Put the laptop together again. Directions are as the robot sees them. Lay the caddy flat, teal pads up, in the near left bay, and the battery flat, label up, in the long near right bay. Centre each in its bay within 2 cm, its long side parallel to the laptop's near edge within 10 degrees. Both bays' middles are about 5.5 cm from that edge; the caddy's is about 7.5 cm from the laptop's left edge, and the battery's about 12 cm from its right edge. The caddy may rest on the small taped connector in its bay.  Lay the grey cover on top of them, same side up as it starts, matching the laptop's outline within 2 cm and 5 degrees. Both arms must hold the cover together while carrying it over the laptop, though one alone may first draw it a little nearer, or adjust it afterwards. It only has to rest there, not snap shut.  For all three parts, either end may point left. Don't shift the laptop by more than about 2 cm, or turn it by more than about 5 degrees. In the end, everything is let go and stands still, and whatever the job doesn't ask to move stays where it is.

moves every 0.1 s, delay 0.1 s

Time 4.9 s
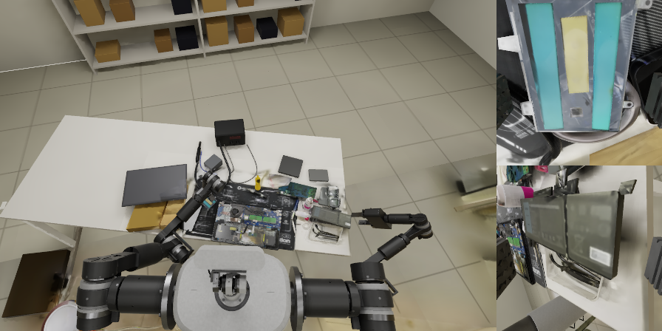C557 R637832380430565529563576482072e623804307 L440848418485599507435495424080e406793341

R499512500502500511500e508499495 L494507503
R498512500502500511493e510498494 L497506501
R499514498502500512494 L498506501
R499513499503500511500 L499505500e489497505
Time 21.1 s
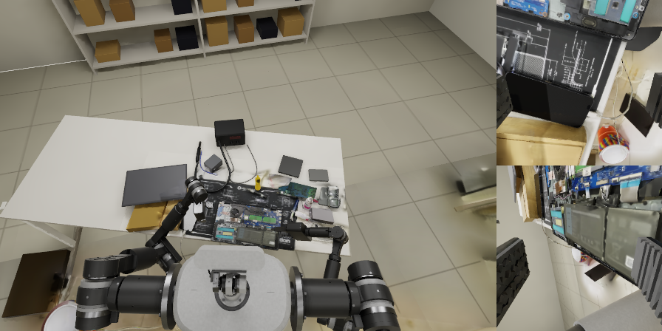C557 R536830364415550519549587493060e580816269 L437818387505600493517492402081e395798337

L446508532497478497500e479497503
L441507531496477495500e478496503
L437506531497475494500e477496503
L433505529498474493500e477495502
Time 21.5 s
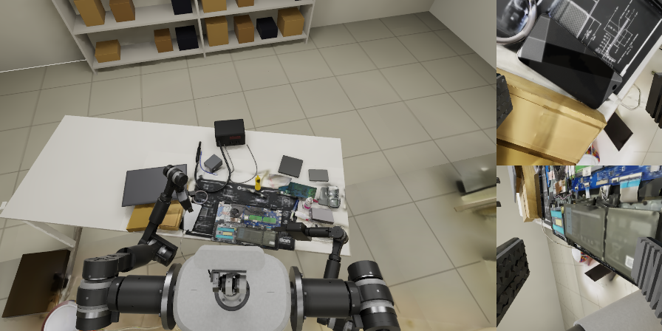C557 R536830364415550519549587493060e580816269 L415821401515599492547486413081e386797338

L430504525498474492500e477495502
L428503521499473491500e478494501
L427502518500473491500e479494501
L427502514500473490500e479494501
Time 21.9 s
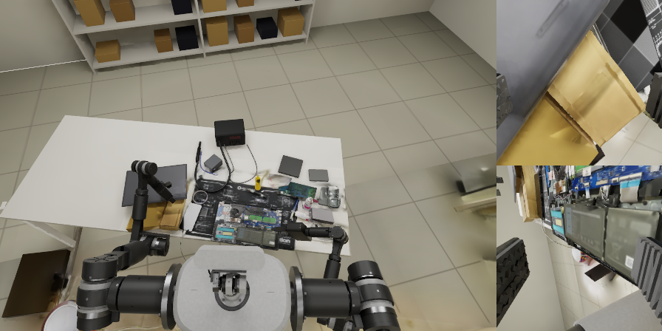C557 R536830364415550519549587493060e580816269 L390823410528596497571477433081e378795338

L428500510501473489500e480493501
L430499506502473488500e482494500
L434499503504474488500e483494500
L437499501504476488500e484494500
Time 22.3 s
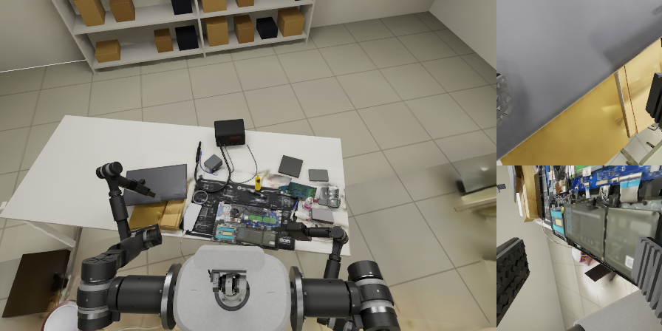C557 R536830364415550519549587493060e580816269 L358823415543589515587463467081e370793339

L441498498504477488500e485493501
L446497496505478488500e488494501
L451497495506479489500e490495501
L457498495506481490500e491495501
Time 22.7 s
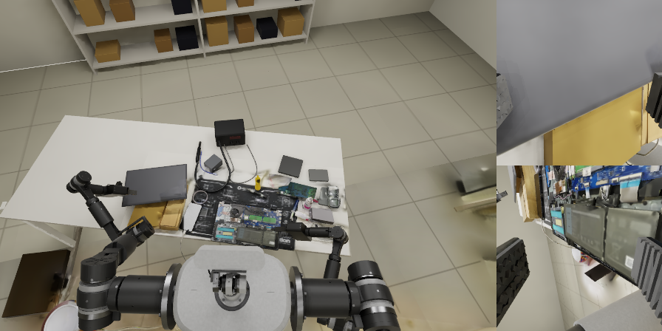C557 R536830364415550519549587493060e580816269 L336822414550579536586449492081e365790339

L462498494505483491500e491495501
L468498494505486491500e492495501
L474498495505488492500e493496501
L479499496504490494500e495497501
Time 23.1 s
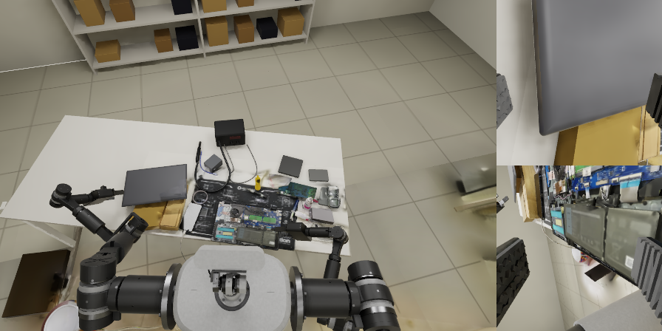C557 R536830364415550519549587493060e580816269 L323822413550570550580440505081e362789340

L485499497502493496500e496497501
L492499499501496498500e497498501
L497500500e499499500
hold
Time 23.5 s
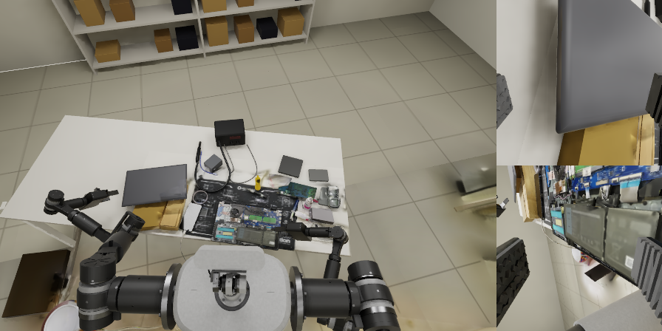C557 R536830364415550519549587493060e580816269 L318821412549566557576436510081e361788340

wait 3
R497500504e498500501
R488500514501502502500e495500506
R475498527501504505500e491499513
R461498537500504507500e487498521
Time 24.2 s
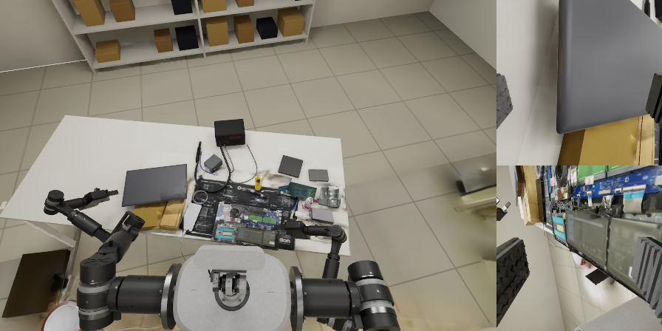C557 R533831368415548521548588492060e579816271 L318821412549566557576436510081e361788340

R448497545500504508500e483497529
R436496550500504508500e480495534
R425495550500503507500e478492538
R416494547501503506500e476490540
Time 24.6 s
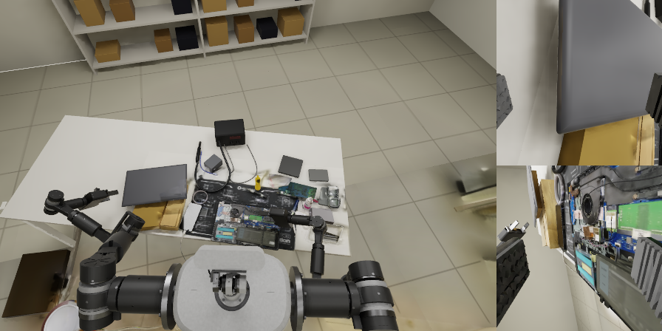C557 R511831388412539528538592489060e572814282 L318821412549566557576436510081e361788340

R410494541501502504500e475487541
R406495533501501501500e476484542
R407495526503500499500e477482542
R412497517505499496500e477480540
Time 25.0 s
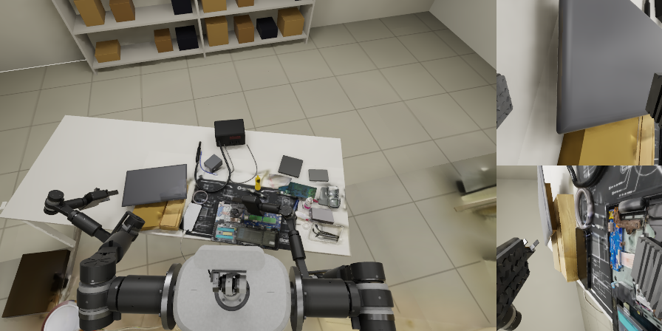C557 R471830407413536533534593489060e563807301 L318821412549566557576436510081e361788340

R420500511506499494500e479479536
R430500506508500493500e481479533
R442501503509500493500e483480528
R454502501509499493500e485481524
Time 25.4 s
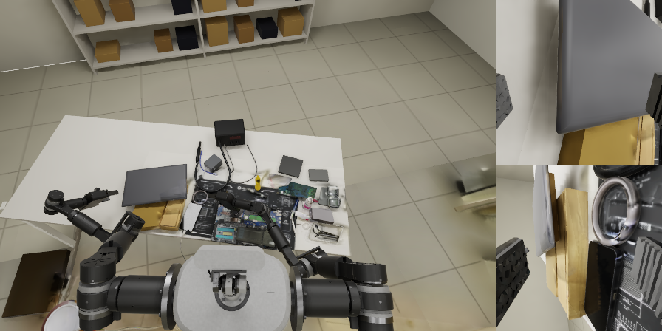C557 R443832412417541538544590498060e556800314 L318821412549566557576436510081e361788340

R466503501508499494500e488483520
R477501502506499495500e492487515
R487500501504499497500e495492509
R494499500e498497503
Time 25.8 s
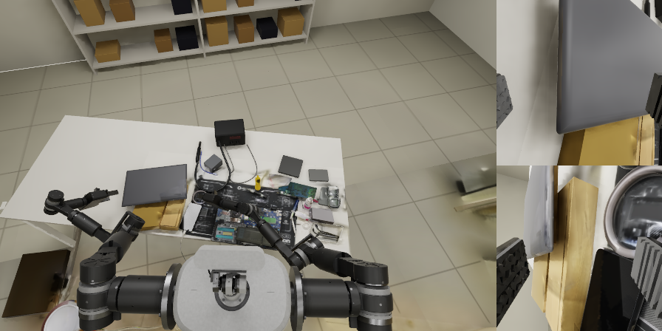C557 R433833413420544541550586505060e552795321 L318821412549566557576436510081e361788340

hold
hold
hold
hold
L502506500501500496490
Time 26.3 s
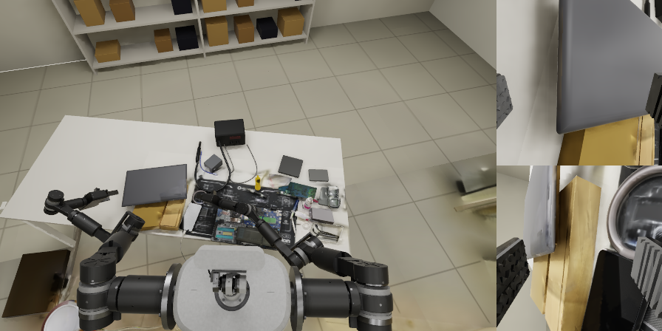C557 R433834413420544541550586506060e552794321 L318821412549566557576436510081e361788340

L503511501501500493490
L503513501501500492500
Re507498508 L502508501501500495500
Re509498510 L502508500501500495490
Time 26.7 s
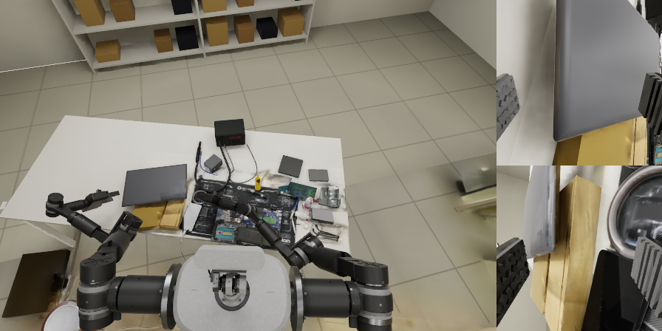C557 R432833413420543541550587506060e552794321 L320825413555561558570429509072e359788339

L503511501501500493490
L503514501501500492500
L501508500500500495500
L502508500500500495490
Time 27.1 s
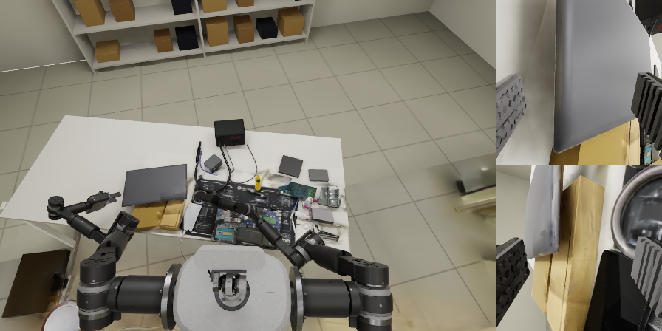C557 R432833413420543541550586507060e553793324 L321829413561554558562422508063e356787339

Re509497510 L504511501501500493491
Re509497511 L504513501501500492500
R502500501 L501508500501500496500
L504506500501500497491
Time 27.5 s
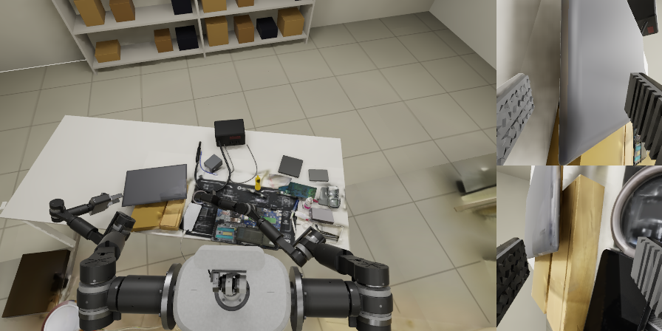C557 R432833413420543541550586507060e555793325 L323834414565548559555417507055e353786338

L508508502501500495491
L506506501500500496500
Re506497508 L507503500500500498493
Re507496509 L509502501500500498493
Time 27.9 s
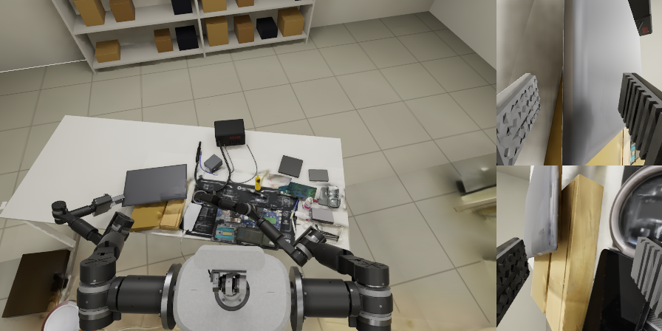C557 R432833413420543541550587506060e555793326 L325835414567545559551414506046e353786338

L511503502500500498491
L512503502501500498493
L507502501500500499469
L502501500500500500471
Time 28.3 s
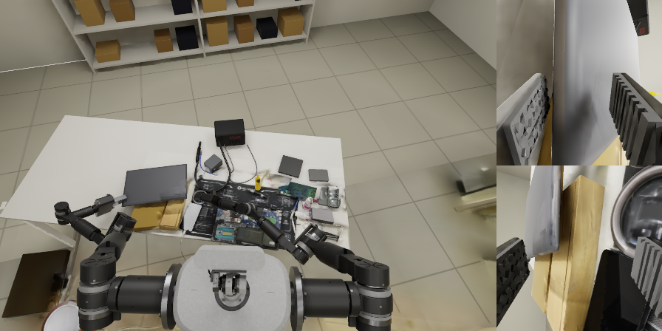C557 R432833413420543541550586507060e557792327 L328836415568543560549413506029e355787338

L500500500500500500486
L501500500500500500493
L500500500500500500493
L500500501500500500493
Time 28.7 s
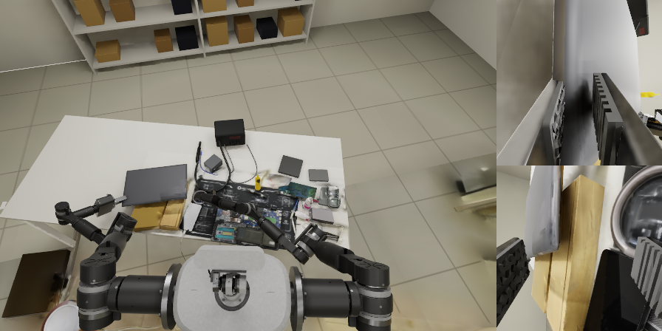C557 R432833413420543541550586507060e557792328 L328836415568543560549413506015e356788338

R498502500 L504496498500500502490
R496504499 L508493495500501504490
R495504499 L509493495500502505490
R495502499e499495506 L510494494499501504490
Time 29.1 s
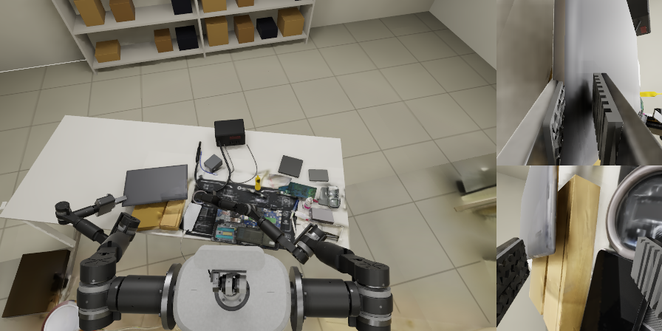C557 R432835413420544541550586506060e556791328 L330834413567545559552415506015e360789338

R495503498e500495506 L511494494499501504490
R496503498 L512495494500502504490
R496503499 L513497493500501503490
R495502499 L513499493
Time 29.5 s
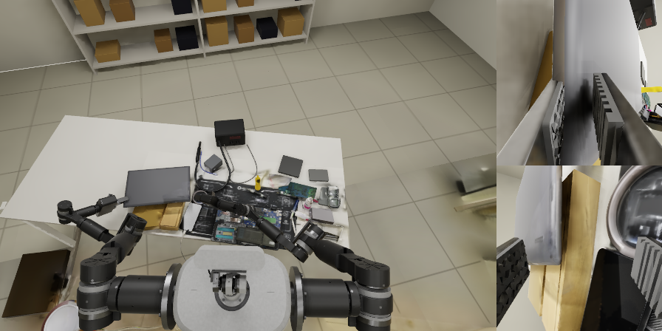C557 R431836412420544541550586506060e556790329 L334831411565549558556418507016e366791338

R496503499 L512500494
R497502499 L510499495500501501490
R497502499 L509500495
R497501499 L508500495
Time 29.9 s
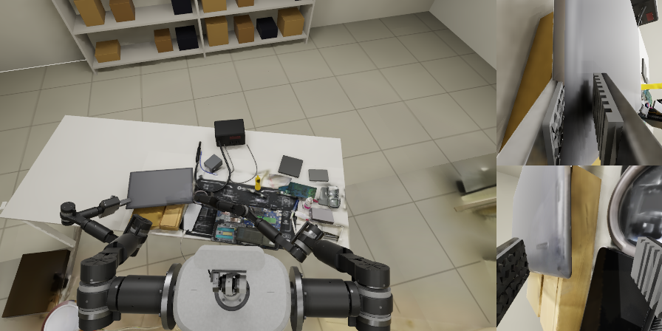C557 R429837412420544541550586506060e554789329 L338831408565550558558418506015e372793337

R497501499e500496505 L508501495
R497501499e500496505 L507501496
R498502499 L506501496
R498501499 L506501496
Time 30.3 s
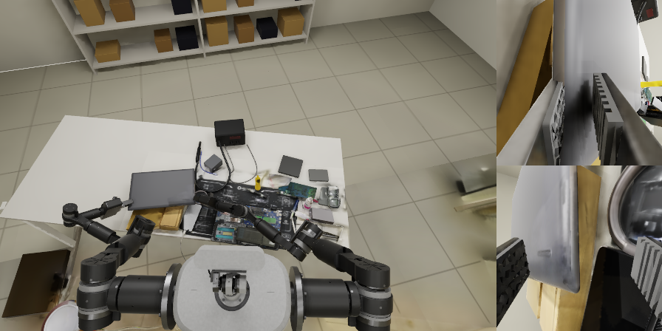C557 R428838412420544541550586506060e553788330 L341831406565550557558418506015e375794337

R498501499 L505501497
L504500498
R498500500 L504500498
R498501500 L504501498
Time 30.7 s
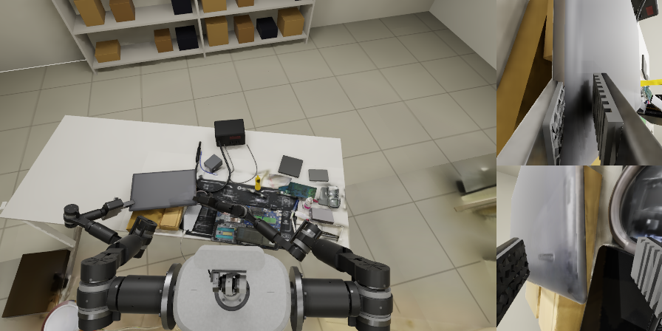C557 R428838412420544541550586506060e553788330 L343831405565550557558419506015e376794336

L504501498
Re501497504 L503500498
R499500499e501497505 L503500498
L503501498
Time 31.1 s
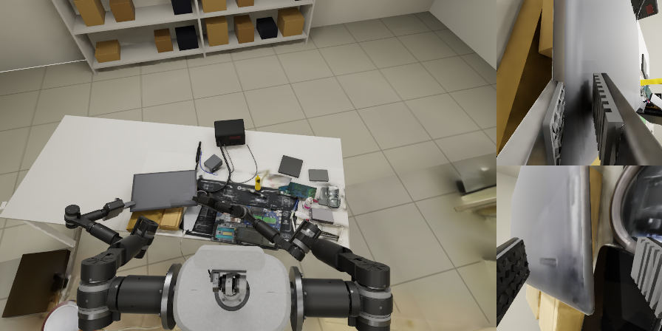C557 R427838412420543542550586506060e552788330 L344831405565550557558419506015e378795336

R499501500 L502501498
L502500498
L502500499
R499500500 L503501499
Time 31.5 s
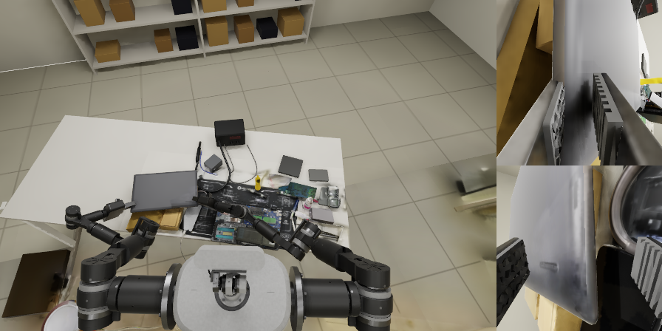C557 R427838412420543542550586507060e552787330 L345831404565550557558419506015e379795336

R499500500 L503501498
R499501499 L502500498
L502500499
R499501499 L502500499
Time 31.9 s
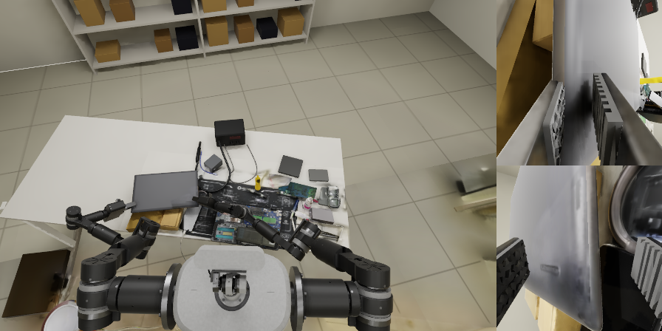C557 R427838412420543541550586506060e552787330 L346831403565550557558419506015e380795336

L502501498
R499501500e500497504 L502501499
Re500497504
hold
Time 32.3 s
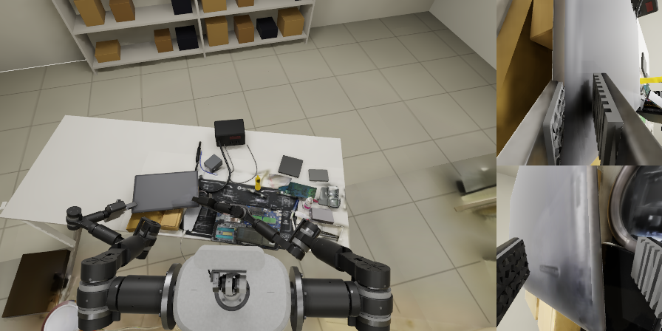C557 R427839412420543542550586506060e552787331 L346831403565550557558418506015e381796335

hold
hold
R498501500501501500482
R496503499503503501482
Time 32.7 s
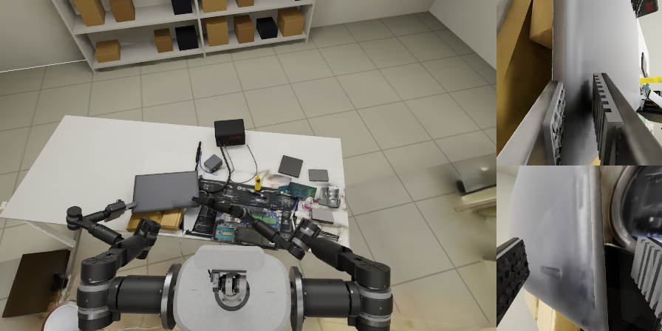C557 R426839412420543542550586506055e551787331 L346831403565550557558419506015e381796335

R497502498502502501460
R498502497499501500463
R500500500500500500478
R500500500500500500489
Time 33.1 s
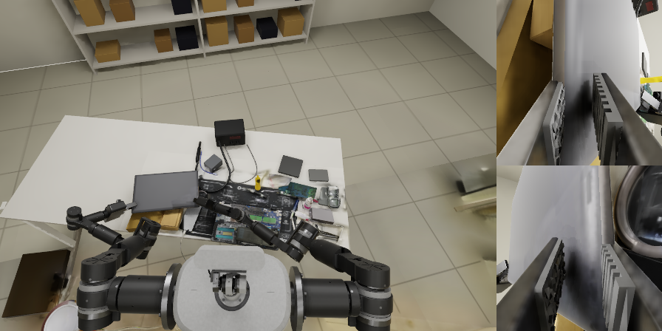C557 R425838412421541545550586508019e550787329 L346831403565550557558419506015e381796335

R500501500500500500489
R500500500500500500489
R503496498 L503498499501500499490
R506490498 L505497498501500497490
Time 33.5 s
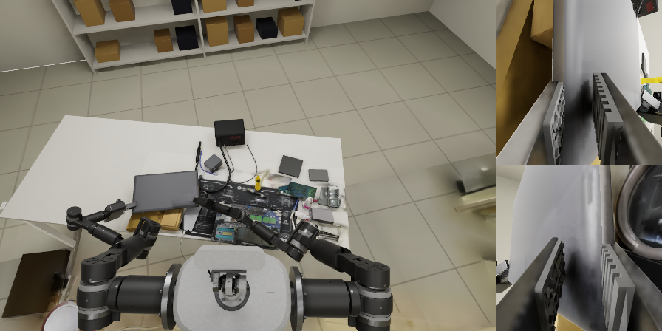C557 R425838411421542545550587506018e551787330 L346831403565550557558419506015e381796335

R505493499 L504498499
R506492499 L505498499500501498490
R508490497499499500490 L508498498500502498490
R510488497 L509498498499503497490
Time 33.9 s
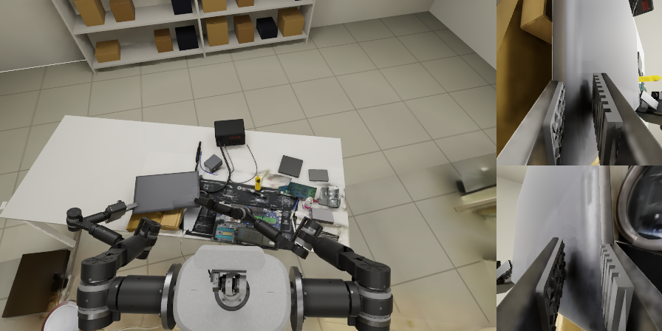C557 R427836410421542544550587506018e556788332 L348831401567548557555417506015e381796335

R510488498500499500490 L509498498500503497490
R510489497500498500490 L509497498500503497490
R511493496499498500490 L510498498499503499490
R513498495 L512500498499503500490
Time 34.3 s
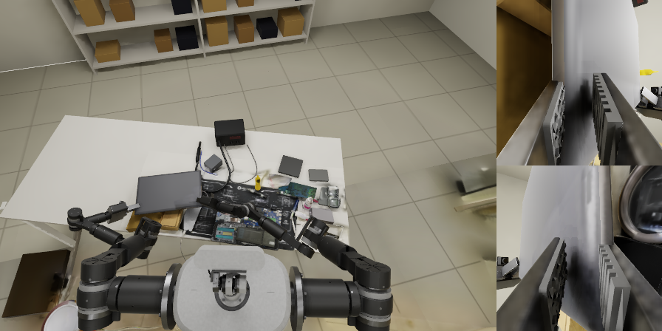C557 R432831408420543541549587506016e564789333 L353830400571546553551414506015e383796336

R514500495499499499490 L514500497499503500490
R514500494499498499490e518501505 L514500496499503500490
R514499494499498500490e519500506 L514500497500504500490
R514500494 L514500497500504499490
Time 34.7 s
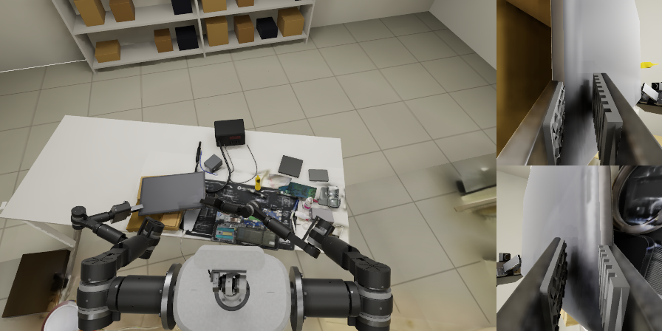C557 R437831406419544540549587504016e570791334 L357830399573547549551414505015e385796336

R512500496500498499490 L512499497
R511500495 L512499498499503500490
R512500494499499500490 L513500497499503500490
R513501493499499500490 L514500497499503500490
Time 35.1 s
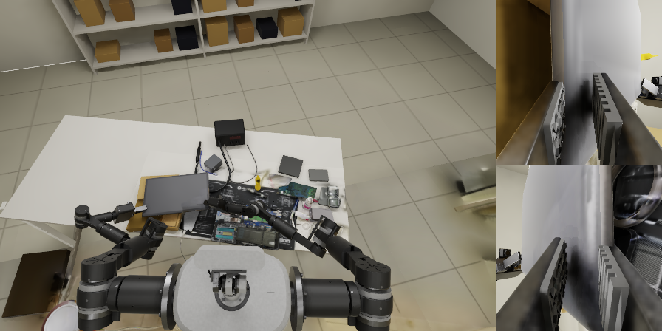C557 R441830404419545538550587505016e576791334 L362830397576547546551414504015e388796335

R514501494499499500490 L514500497499503500490
R514500494499498500490 L514500497499503500490
R514501494 L514500497499503500490
R513501494500498499490 L515500497500503500490
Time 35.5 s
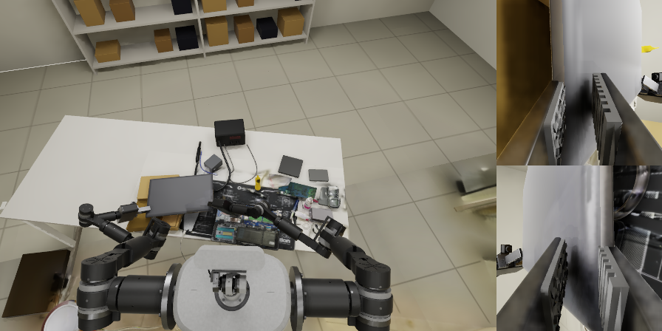C557 R448830401418545535549587504015e583793334 L368830396577548541551414503015e392796335

R512501494 L513500497500503500490
R513500494499499499490 L513500497499503500490
R513500494 L514500497499503500490
R513500494499498500490 L515500497499503500490
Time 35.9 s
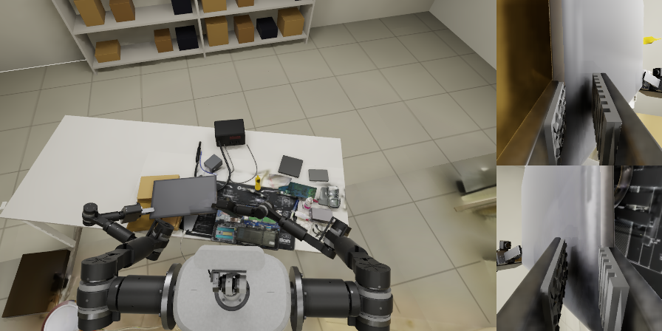C557 R452830399418547533550586503016e588793333 L373830394579549538551414503015e395796334

R513500493 L514500497499503500490
R514501494 L514499497499503500490
R514501493499498500490 L514500497499503499490
R513501493 L515500497500503499490
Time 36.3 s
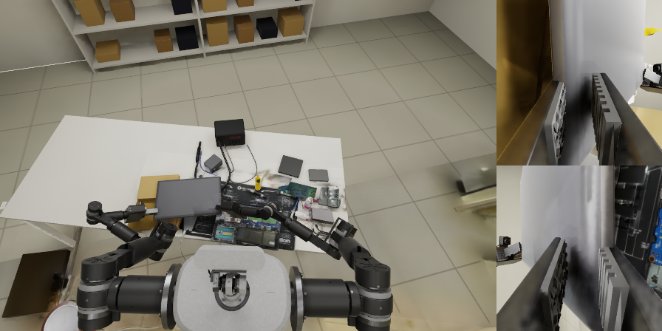C557 R458830396417547531550587502016e594793333 L378830393580549534552414502014e398796334

R512501495 L513500497500503500490
R512500494499499499490 L513500497499503500490
R513500493499498499490 L514500497499503500490
R513500494 L515499497499503500490e507504493
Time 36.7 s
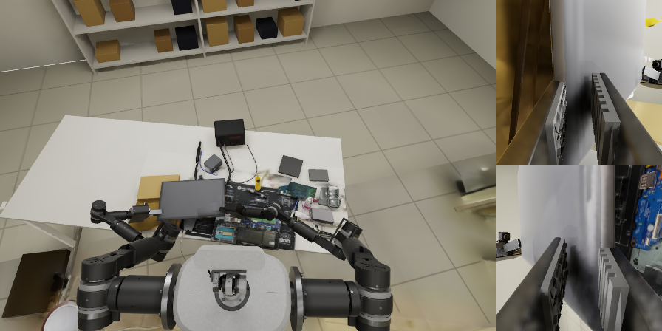C557 R463831393417548529550586501016e600793332 L383830391582550530552414501014e401796333

R514501494499498500490 L515499496499503500490e507504492
R513501493 L515501495499504500490
R514501494499499500490 L514500496499503500490
R514501494 L514500497499503500490
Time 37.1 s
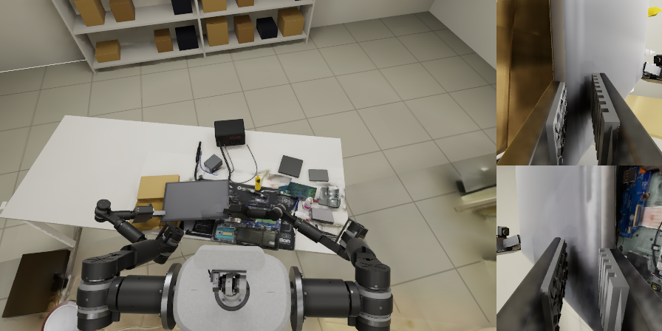C557 R469831391416548526550587501016e606793331 L389830389583550525552415501013e405797331

R512501494499498499490 L514500497499503499490
R512500494 L514500497499503499490
R512500494e512501494 L514500497500503500490
R513500493499498500490e512502493 L515499497499503500490
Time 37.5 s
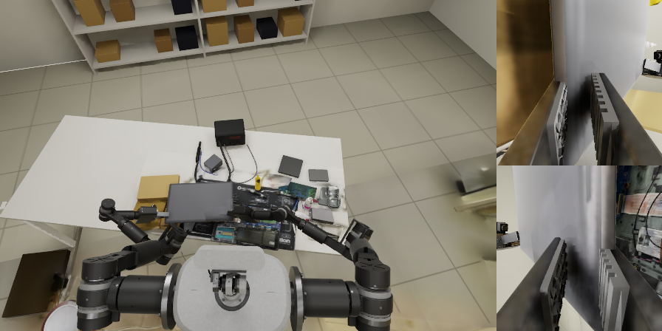C557 R474831388417549525551586501016e611792330 L394831387583551522552415500013e408797330

R513500492 L515499496499503500490
R514500494 L515500497499503500490e505504491
R513501493499499500490 L515500497499503499490e504505490
R513501493499498500490 L514501495499503500490
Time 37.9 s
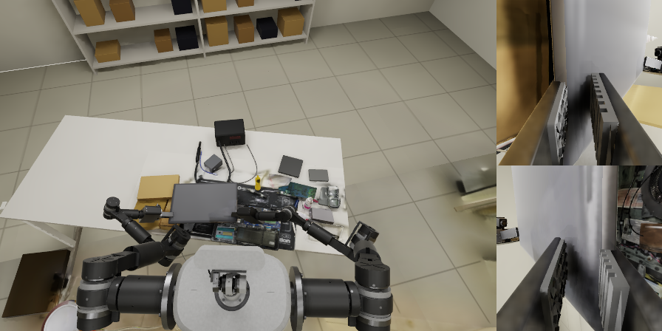C557 R479831385416550522551586499016e616792328 L400830386584551517552415499013e411798328

R512500494 L513500496499503500490
R512500494499499500490 L514500496499503499490
R512500494498498500490 L514500497499503500490
R513500494 L515500497499503500490
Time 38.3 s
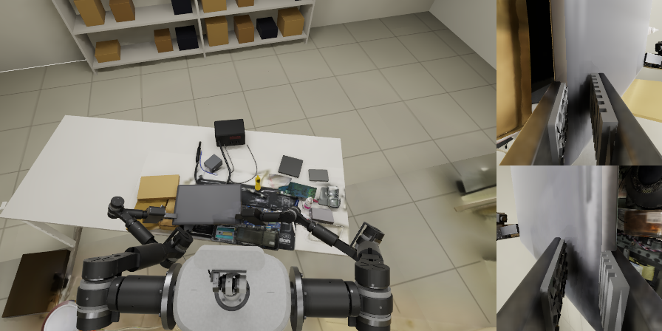C557 R484831383415550519551586499016e621791326 L405831384585552513552415498013e413798326

R513500494 L516499496499503499490e504504491
R513500493499499500490 L515499496499503499490e503505490
R513500493 L514501495499503500490
R513500493499498500490 L515500496499503500490
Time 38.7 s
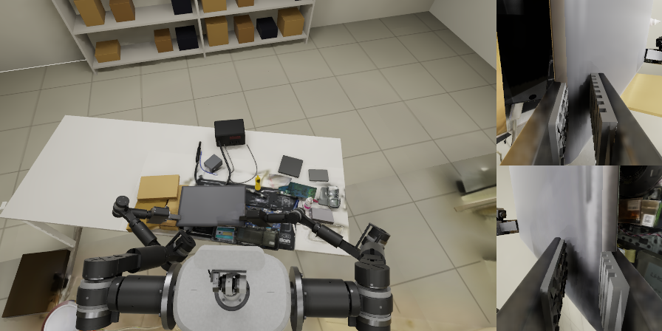C557 R490831380415550518551586498016e626790324 L410831383585552509552415497012e415799324

R511500494 L514500497499503500490
R511501495499499500490 L514500497499503500490
R512501494499498500490 L515500496499503500490e500506490
R513500493 L515500496499503499490e499507488
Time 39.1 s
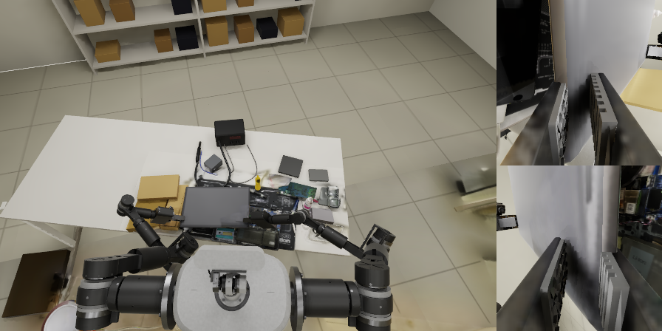C557 R495832378415551515551586497016e630789323 L416830382585552505553415496012e418799322

R513500493499499500490 L514502495498504500490
R513500493 L515501496498503500490
R513501493499498500490 L516500496499503499490
R513501493 L516500496499503499490e498506489
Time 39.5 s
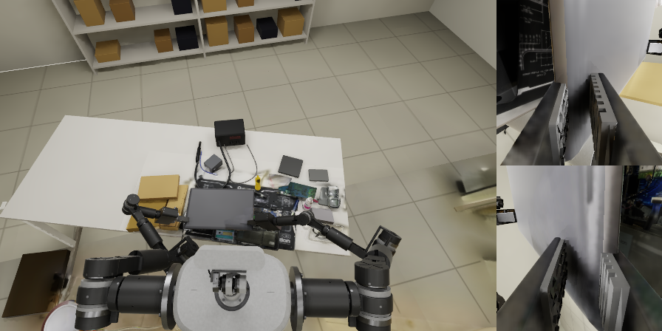C557 R500832374415551512551586497016e635787320 L421831380585552500552415496012e418801318

R511500495 L513500497499503500490e494509487
R510501494499499500490 L512502495499503500490
R511501493 L514502496499503500490
R512502494499499501490 L515501496
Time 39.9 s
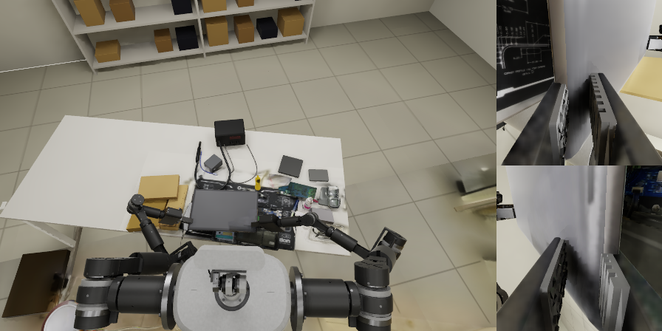C557 R505832372415551511551586496016e639786318 L426832378585553496552415495012e418803315

R513502493 L515501496499503500490e494508487
R513502493499499500490 L516501496499503499490e489511485
R512502493 L514504494499503500490
R512501494499499500490 L514503495499503500490
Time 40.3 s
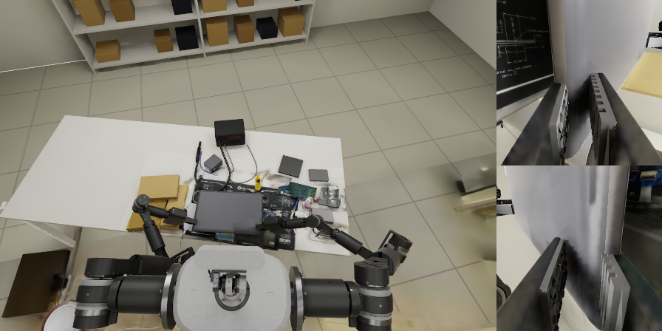C557 R510834369415551509551586496016e643785315 L432833377585553493552415495012e416805311

R510501494 L513501496500503500490e491507490
R510502494 L513501497e486510486
R511502493 L512504494
R512503493 L514504495500502499490
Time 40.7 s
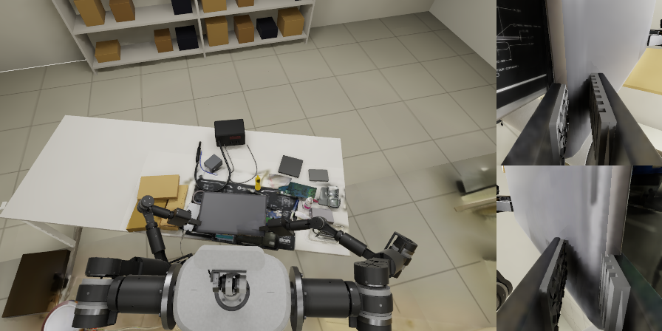C557 R515835366415552507551586496016e647784312 L436833375584553491553415494012e413807307

R513503494500501500490 L515503496e490507489
R513503494 L515503496500502500490e484509486
R512502493 L513505493499502501504
R512502493500501501490 L514503495
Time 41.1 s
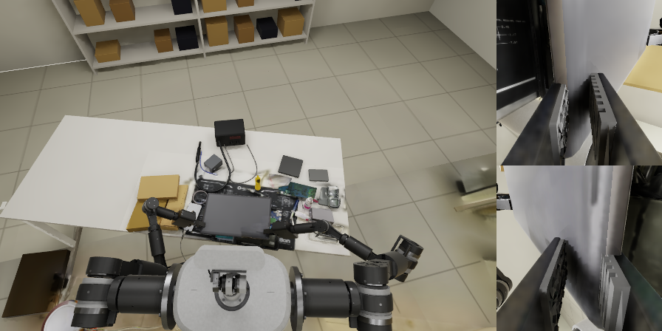C557 R520836363415552508552586495016e651783308 L442835374584553489552415493012e410810303

R510502494 L513502497500501499490e487506490
R510503494500501500490 L513502496e479508489
R511503494 L511506493499502501490
R511503494499501500490 L513505495
